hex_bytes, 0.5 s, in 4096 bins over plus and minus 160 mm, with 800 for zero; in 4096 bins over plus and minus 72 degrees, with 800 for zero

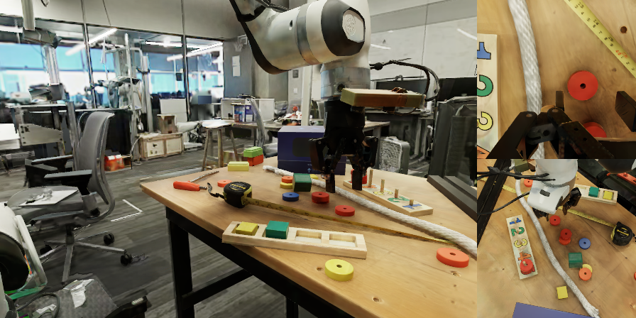R 199 180 560, 2 99 -13, -95 -2 -31, 53. Camera 233, 0 21 98, 100 2 0

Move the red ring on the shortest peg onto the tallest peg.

8018088A17FF7ED8135DE
